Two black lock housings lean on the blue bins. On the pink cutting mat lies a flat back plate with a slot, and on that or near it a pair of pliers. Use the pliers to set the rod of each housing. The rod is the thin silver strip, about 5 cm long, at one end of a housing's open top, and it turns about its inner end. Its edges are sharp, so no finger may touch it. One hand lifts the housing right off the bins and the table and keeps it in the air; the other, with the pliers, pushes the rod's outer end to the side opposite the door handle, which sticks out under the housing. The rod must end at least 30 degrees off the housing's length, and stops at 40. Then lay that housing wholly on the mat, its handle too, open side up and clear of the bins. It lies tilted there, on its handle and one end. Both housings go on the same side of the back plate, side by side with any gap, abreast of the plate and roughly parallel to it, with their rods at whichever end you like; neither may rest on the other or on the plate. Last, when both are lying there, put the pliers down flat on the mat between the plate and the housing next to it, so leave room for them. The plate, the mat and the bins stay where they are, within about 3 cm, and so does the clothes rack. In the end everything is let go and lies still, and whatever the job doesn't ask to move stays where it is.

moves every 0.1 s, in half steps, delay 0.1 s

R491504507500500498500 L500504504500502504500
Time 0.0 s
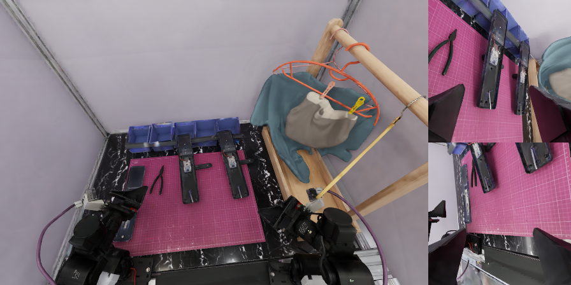C552 R539656297449544574562578497087 L429657317511518598558419508087

R483508512501500494500 L501508508499502508500
R458516530503498488500 L500520518496506518500
R448520553508504483500 L501532528495508528500
R459514564510512485500 L501526528497510528500
R463506580516522486500 L501518530503512530500
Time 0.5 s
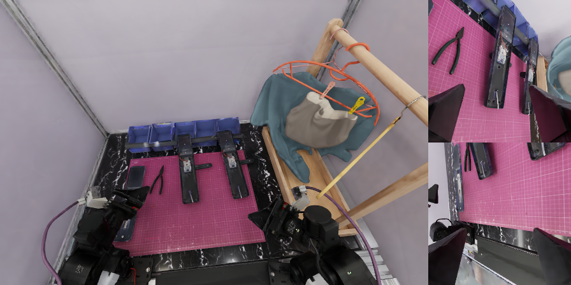C552 R530662296444551565568573502087 L429662319511524596563423512087

R462496590521526488500 L502508532507514531500
R446496589524518487500 L502510536508514535500
R452492571521514492500 L503508530507512529500
R453486575523514492500 L500506532509512529495
R449474579527512495500 L502504534509514531495
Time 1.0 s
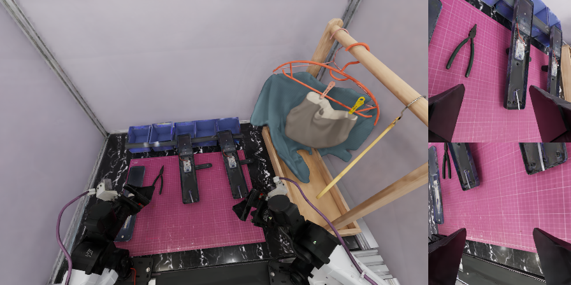C552 R522670306455559567579561499087 L429669324512532594575435512086

R434470585527508493500 L502510538508516535500
R441462574525506497500 L500508532507512529500
R439456578527504495500 L500506532509514529500
R439452578529502495500 L502502536511514529500
R428450589529500491500 L502508540508516533500
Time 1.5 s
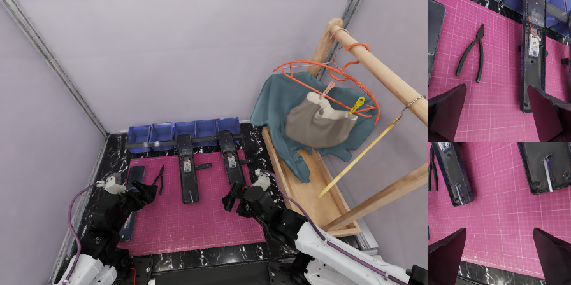C552 R513674316463561570586552500087 L429674328513537592586449509083

R439460574525500493500 L502506534509512529500
R442464572523500490500 L502502534511512529500
R440464572523500489500 L502496538513514530500
R428466583524498487500 L501504542510514533500
R442468568521498490500 L498502538509510529500
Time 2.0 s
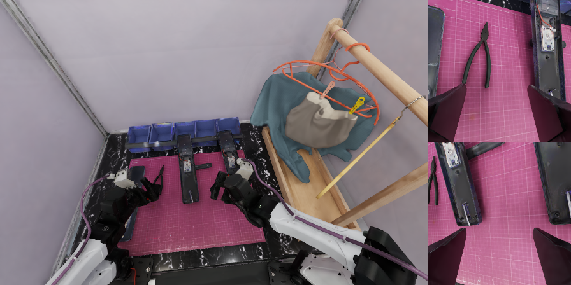C552 R502674328468561573590543504087 L430680333514542589593463503083

R444472566519498488500 L498494540511510529495
R444470568520500486500 L497486546515510530495
R429472579520500482500 L498488554514512534500
R445478562518500484500 L498478552517510528500
R451486559516500482500 L500474552517510526500
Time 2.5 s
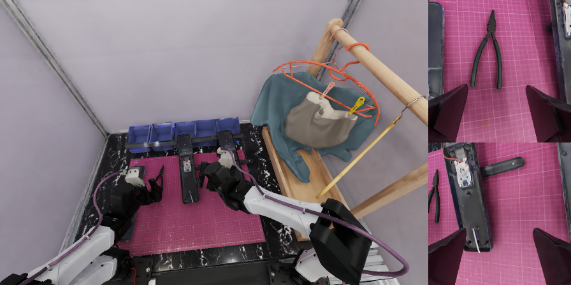C552 R490675340473559576594533508087 L429690335512551585598480498078

R453486559514500479500 L500468554519508524500
R442484572515500477500 L501466561521510527500
R454488555512498481500 L500466554520508522500
R458494550511498477500 L499464548518506518500
R458496550511500475500 L499460544519504512500
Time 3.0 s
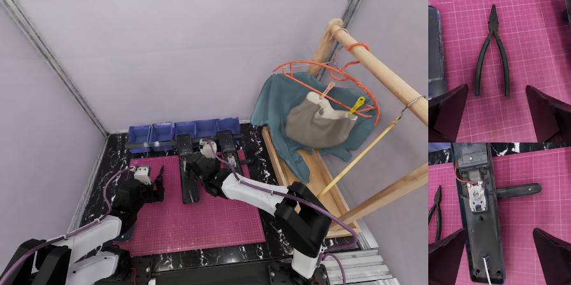C552 R480676352477558578597523511087 L429694339510555583599493492078

R445490562513500475500 L501460544519504512500
R454494549511500477500 L502464538517502510500
R468496539509500477500 L502464534515502508500
R478492532508500479500 L502460534516500504500
R476488532508500483500 L502460534516500504500
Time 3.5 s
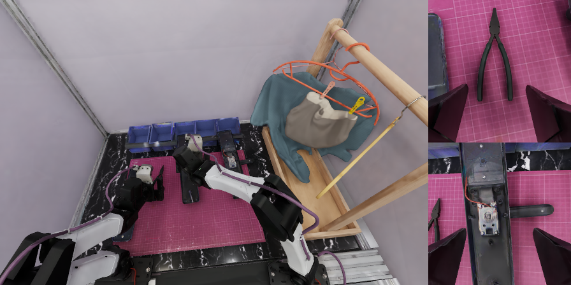C552 R470678361482558580598512513087 L429694340509554583599498490078

R479488528508500485500 L502460532516500502500
R483490522506502485500 L503462530516500504500
R486490517506502487500 L503466527514500502500
R493488509505502489500 L502476518510500501500
R493488507505500491500 L501490508
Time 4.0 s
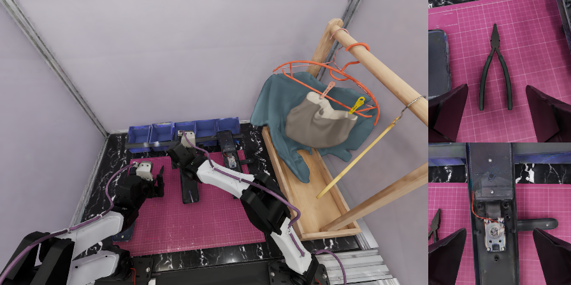C552 R466679367485557581599506514087 L429690344509549586599500490078

R493488509507500491500
R486486515507502493500
R486488515507502491500 L500504498
R491486509507502493500 L500504498
R496486504507502493500 L500504498
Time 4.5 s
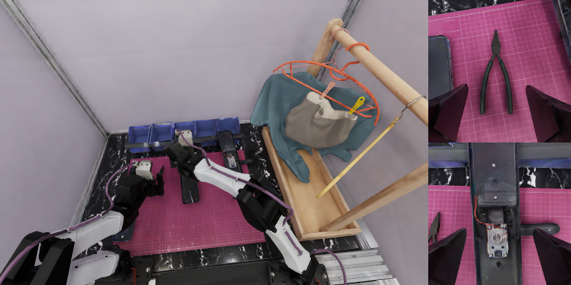C552 R464679369487557581599503514087 L429689345509548587600500490078

R500484500505502494500
R498484500506502497500
R498482502506502497500
R498482502506502497500
R496484502
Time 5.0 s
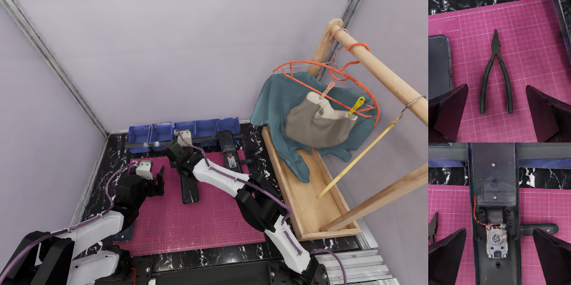C552 R464679369488557581599501514087 L429689345509548587600500490078

R498488502
R500496502
hold
hold
hold
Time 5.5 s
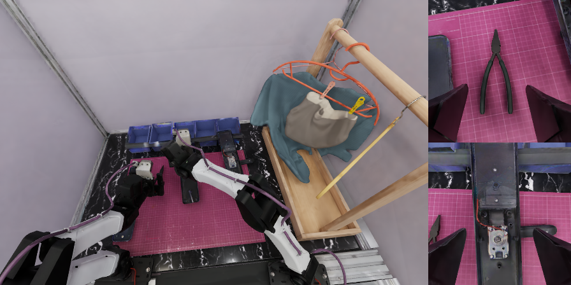C552 R464677369489555583599499514087 L429689345509548587600500490078

hold
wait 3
R500502502 L500506500
R498506504498498500500 L500510502
R495514508 L499520506
R491522511496494500500 L499528510
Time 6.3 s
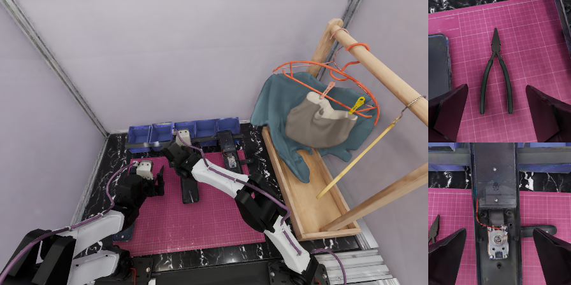C552 R463678369489555583599499514087 L429691345509549587600500490078

R492530513494494497500 L499532512
R491532511494494497500 L497532510504498500500
R493526509496494500500 L495530506
R499520506496496500500 L494528501
R499514506 L494526499
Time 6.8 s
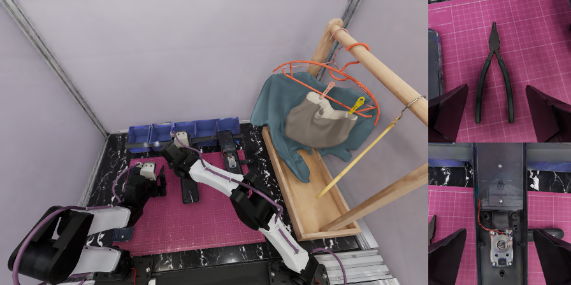C552 R462683370489557582599496516087 L430698347508550586600500490078

R499512506 L496524498
R499516508 L496516498
R499518508 L496510498
R499522510496498504500 L494506495
R499522512 L493506491
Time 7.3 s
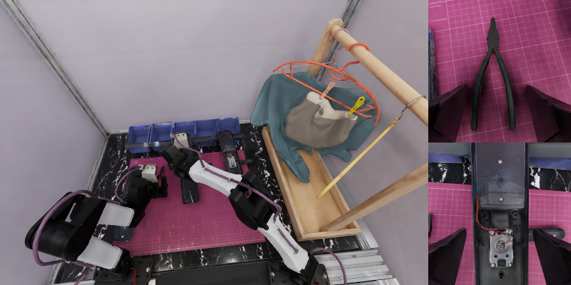C552 R462685370490558581599495516087 L430701348509548587600500490078

R499522512 L493506489
R498518514498498504500 L493506489
R498514516 L493508489
R498512516 L493508489
R498510516499498506500 L493506491
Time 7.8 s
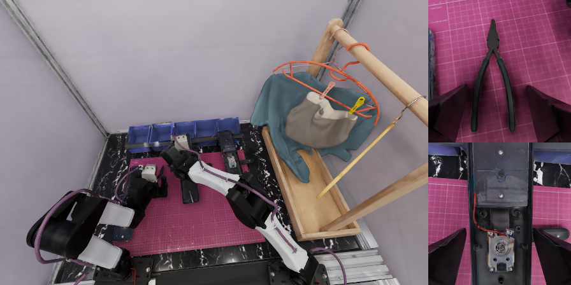C552 R462690370491560580598493516087 L430701348509547588600500490078

R496506516501498506500 L495506493
R496502514501498506500 L495506493
R496500514501498508500 L494506495
R496496514501498508500 L496506496
R496496514501498508500 L496506496
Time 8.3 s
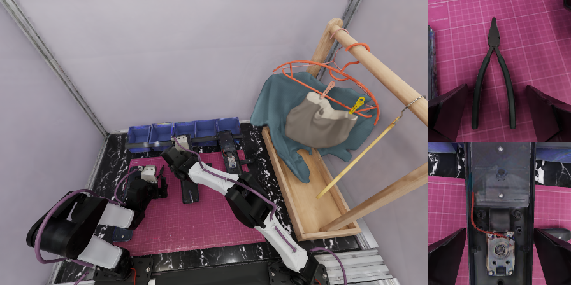C552 R462691371491560580598493517087 L430701347509547588600500490078

R497498512499498508500 L498506496
R499498512499500506500 L498506496
R499500506 L498506496
L498506496
R494500499 L498504496
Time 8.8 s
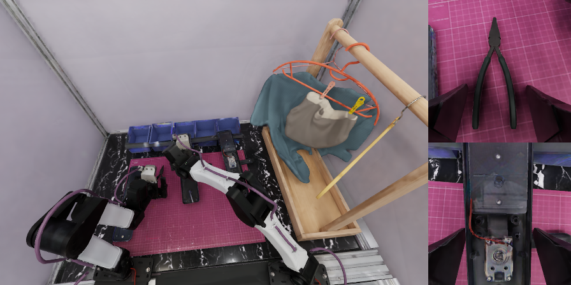C552 R462691373489560580598495517087 L429701347509547588600500490078

R496500498 L498504496
R496500498 L498504496
L498504496
L498506496
L498504496
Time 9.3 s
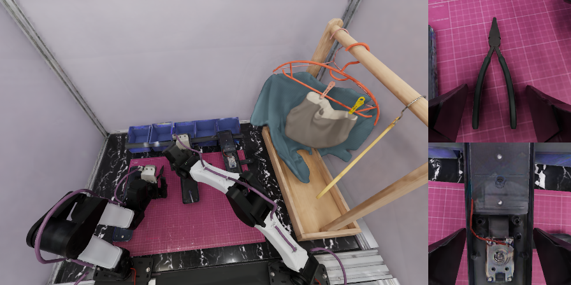C552 R462691373489560579598496517087 L429701347509547588600500490078

L498504496
L498504496
L498504498
L498504498
L498504498
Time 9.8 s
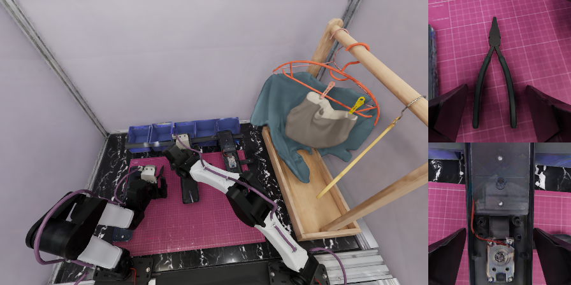C552 R462691373489559580598496517087 L429701347508547588600500490078

L498504498
L498504498
L498504498
L498504498
L498504498
L500504498
R502502500500500500460 L500504498498500500460
R502502500500500498460 L500504498498500500460
R502502498500500498460 L498504498498500500460
R500502498500498500460 L498504498498498500460
R502502500500500500460 L498504498498498500460
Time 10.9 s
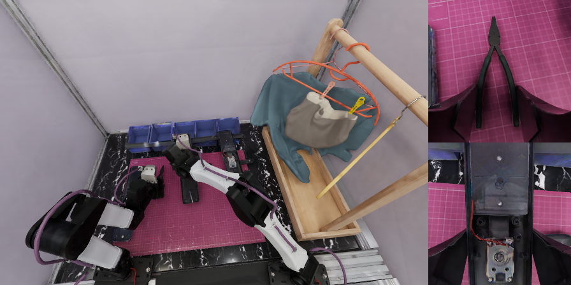C552 R462691373489559580599496517074 L430701347509547588599500490051

R502502500500500500460 L498504498498500500460
R498494502502500502490 L498496498
R496488504506500503490 L498490498
R491468511511502509490 L505468489496500498490
R486450521517502514490 L512446481495500493490
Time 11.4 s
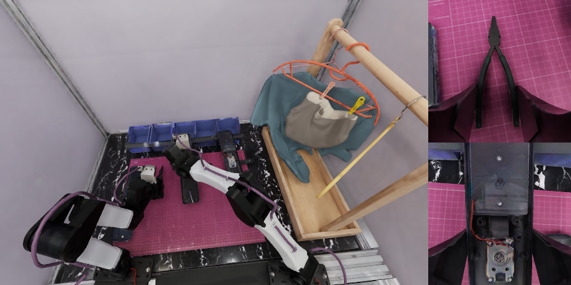C552 R462691373489559580599496517074 L429701346508549587600501490051

R485430523518504516490 L528418463494502485490
R483408526520504518490 L545390455494504477490
R483396524520504518490 L555384454495504473490
R483382524520504516490 L559392456493502471490
R483370524520504516490 L554410452489502473490
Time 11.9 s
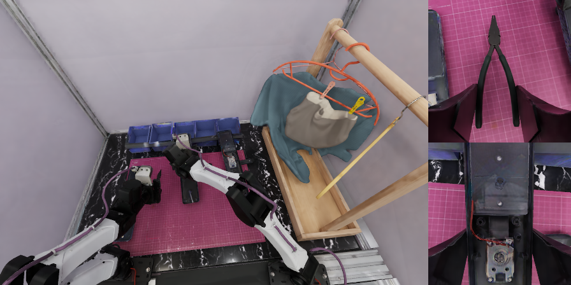C552 R462691373489560580599496517074 L431689335512556582599496489051

R483368526520504518490 L542436464490500477490
R481360526522504521490 L542428466495498475490
R479362530526504523490 L537432490502498478490
R476362532528504523490 L535430508510498479490
R474362535529504525490 L527436525516496480490
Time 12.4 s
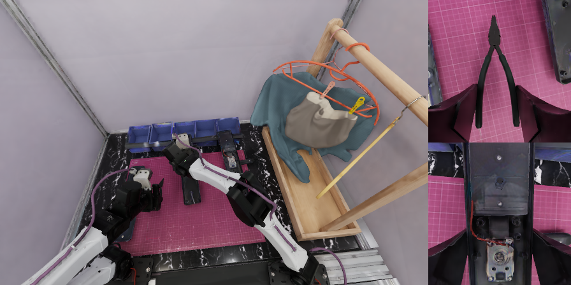C552 R463690371491563577598493517074 L435685323516566573599489489051

R474362535529504525490 L528436533520496482490
R474362537529504527490 L530432540524498481490
R474360537529504527490 L531428544526498481490
R472364537529504527490 L529432544526500483490
R472360533529504527490 L534428516518502482490
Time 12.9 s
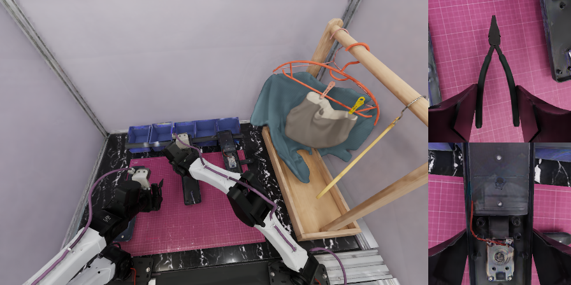C552 R463689371491564577598493517074 L436682323517566573598485491051

R477364528525504525490 L538424486508502479490
R486382521522504521490 L533438475504502482490
R495398511516506516490 L527446459494500483490
R502412502513506511490 L522462446483500488490
R505418494509506511490 L523462436477500489490
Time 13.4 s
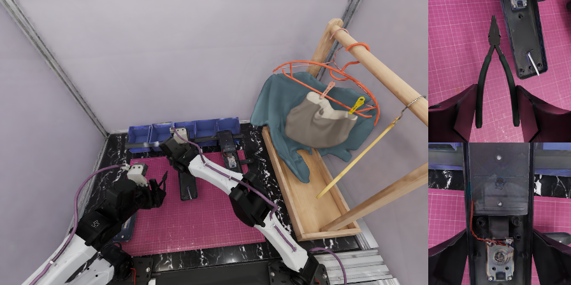C552 R461682373489560579599497517074 L443667321527558577596474486051

R502418498511506511490 L516472447483500492490
R503416494511508513490 L518474448481500490490
R501414492511508513490 L522478446475500491490
R499412490510508515490 L530470445475504489490
R500412486509508513490 L544466445471508489490
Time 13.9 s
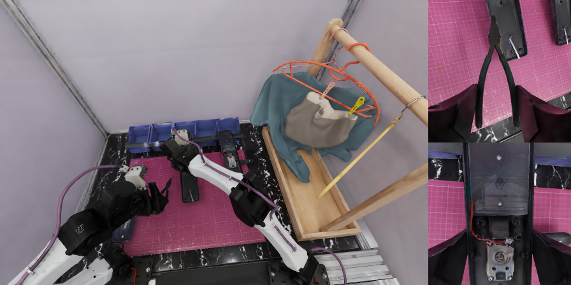C552 R463684371492565576599494516074 L450658311535563569592464486051

R500410482507508513490 L548476447467510490490
R500408484509506513490 L545490453467510492490
R502410482507506513490 L545494457467510492490
R502416482507506513490 L541496458471510493490
R504420480505506511490 L538492462473512491490
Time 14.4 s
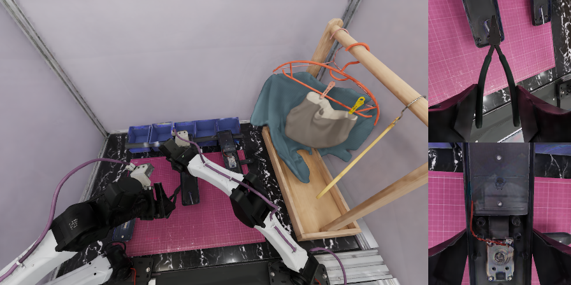C552 R465684367495568573599493514074 L458652303543570557589456486051

R502420486507506511490 L529496473481510492490
R502424482505506511490 L523500478485508494490
R502424478505506511490 L518500480486508496490
R502428478503504510490 L518498484488508497490
R505432476503504508490 L515500488492506497490
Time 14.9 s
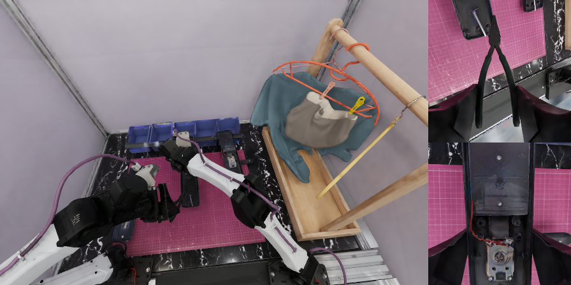C552 R466684365497571571599492511074 L462650299547573548587452488051

R505432476503504508490 L511504491494506497490
R503432476501504508490 L507504491496504500490
R502430480503504508490 L505504494
R502430480503502508490 L505504494
R502438482503502508490 L504504496
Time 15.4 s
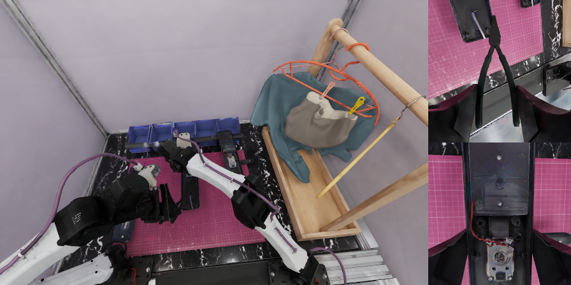C552 R468683362500573568599491510074 L464650298549574547586451488051

R502442482503502508490 L504504496
R502442484503500508490 L504504498
R500440486505500509490 L502502498
R499440488505500509490
R499438490507500509490
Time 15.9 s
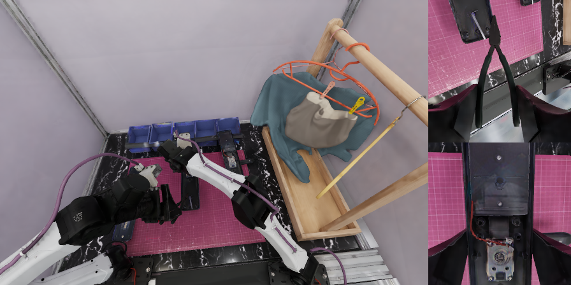C552 R468683361500574567599491509074 L464650298549575545586451488051

R499438490507500509490
R499442490507500509490
R499454492505500507490
R502478496
R504508498
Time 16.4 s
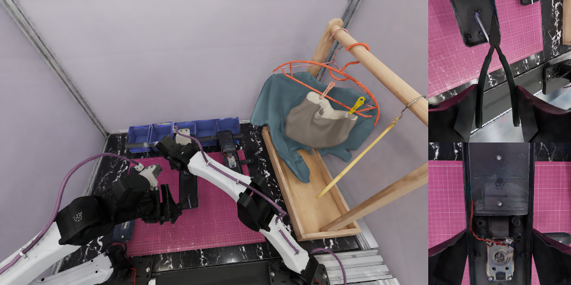C552 R467673360496571570599496510074 L464650298549575545586451488051

R506534501495502493490
R506542501495502493490
R504538502495502493490
R504536504496502496490
R499528506
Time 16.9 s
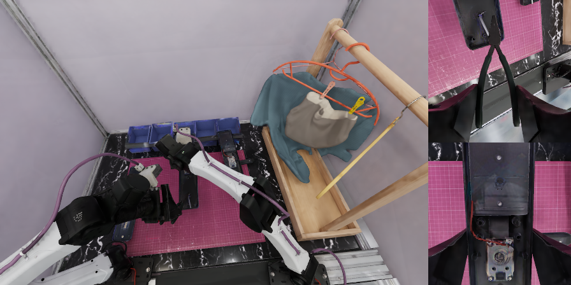C552 R468672359496572570599496509074 L464650298549575545586451488051

R499526508
R497526508
R497522508
R495514506
R496502504
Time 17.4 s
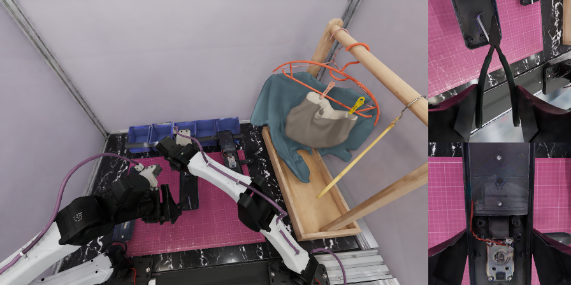C552 R468675359498573569599495509074 L464650298549575545586451488051

R496492504
R498488502
R500490502
R502490500
R502492498
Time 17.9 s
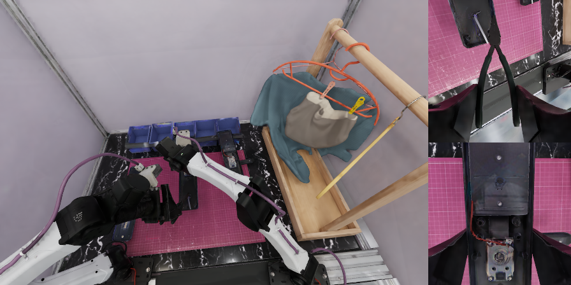C552 R467676359497572569599495509074 L464650298549575545586451488051

R502492498
R502492498 L506508497500496498490
R502490500 L513514493498492498490
R502490500 L526530487498484498490
R502490500 L527542489496474500490
R502490500 L520536498498472500490
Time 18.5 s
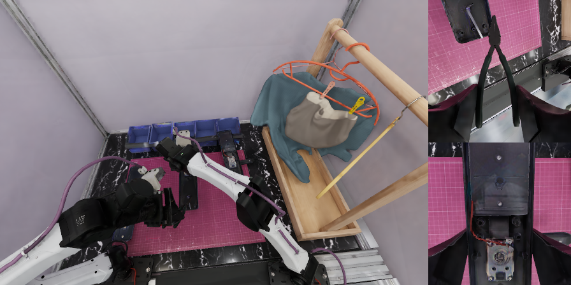C552 R467676359497572569599495509074 L467652294550575543586450486051

R502490500 L515532510500468498490
R502490500 L514530516500468498490
R502490500 L513534513502470498490
R502492500 L509528511500476500490
R500492500 L502526516502480500490
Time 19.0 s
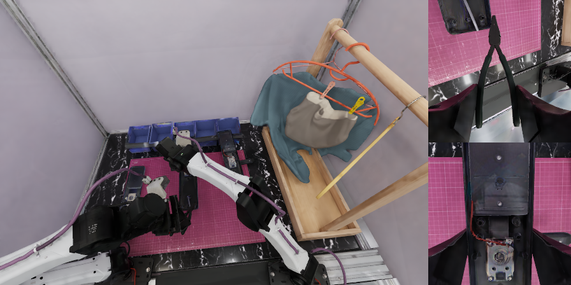C552 R467676359497572569599495509074 L471656291547575546586449495051

R500492500 L498524520502482500490
R500492500 L496530518502486500490
R500492500 L496530514502488502490
R502492500 L496528514504490502490
R500492500 L496524514504490500490
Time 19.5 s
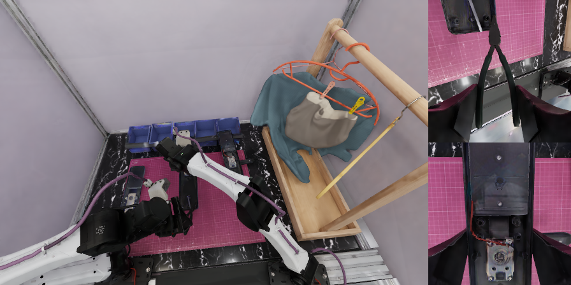C552 R467676359497572569599495509074 L472660292545575548586449499051

R500492500 L496520514504490500490
R502492500 L495516511502490500490
R500492500 L497512512502492502490
R500492500 L497510512502492502490
R502492500 L495512511502492502490
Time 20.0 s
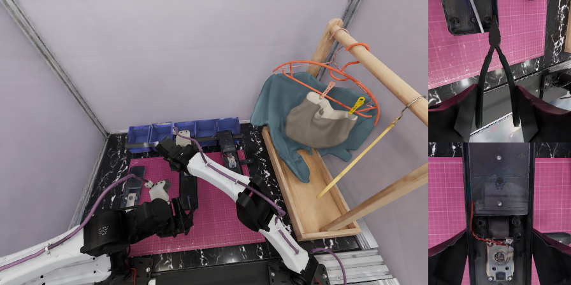C552 R467676359497572569599495509074 L472662292545575548586449499051

R500492500 L495510511502492502490
R500492500 L495510509502492502490
R500492500 L495508508502494502490
R500492500 L497504506
R500492500 L498502504
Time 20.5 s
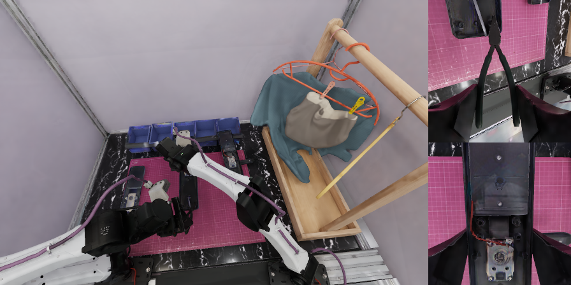C552 R467677359497573569599495509074 L471663293543575550586449501051

R500492500
R500492500
R500494500
hold
hold
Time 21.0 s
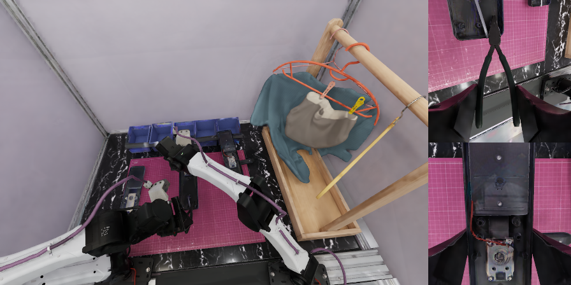C552 R467675359497572569599495509074 L471663293543574551586449502051

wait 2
L494502499498502502490
L490502501498504502490
L482502500496508504490
L476506499494512503490
L470506495491516505490
L465506488491520507490
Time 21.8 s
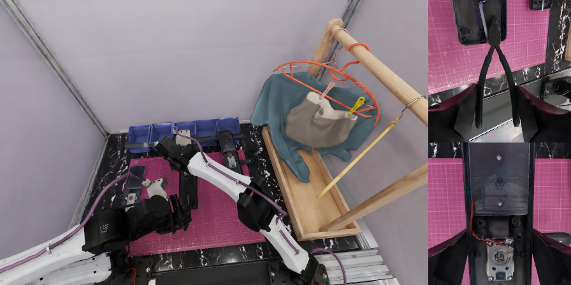C552 R467675359497572569599496509074 L470662295543575551586449503051

L464508484491522507490
L464510482491522509490
L472512481491520509490
L476512479491520509490
L478512479491520509490
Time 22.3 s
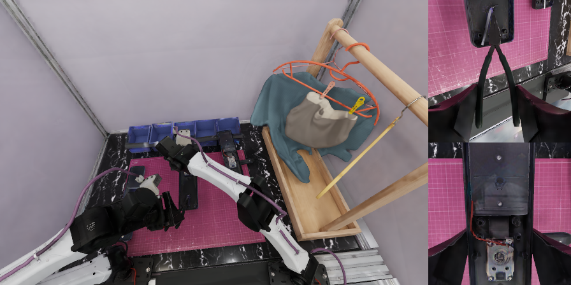C552 R467675359497572569599496509074 L464661296545575548586449499051

L478508483491518507490
L480506484491516505490
L480502484494516503490
L479502486494516503490
L481500486496514504490
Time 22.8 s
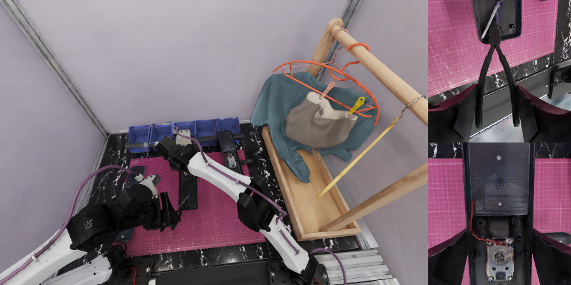C552 R467675359497572569600496509074 L461662296547577543587450496051

L485502488496510504490
L489502489495508506490
L491502489496506504490
L491500491498506504490
L493500491498506504490
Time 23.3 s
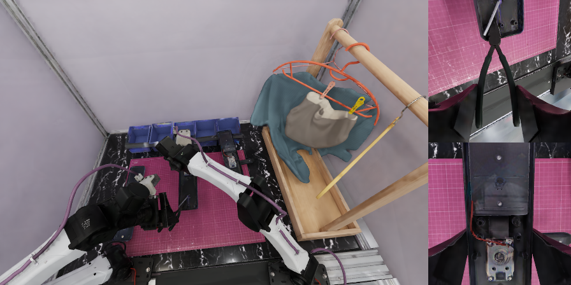C552 R467675359497572569600496509074 L460662295547578541587451493051

L495498493
L497498494
L497498494
L496498496
L498498498
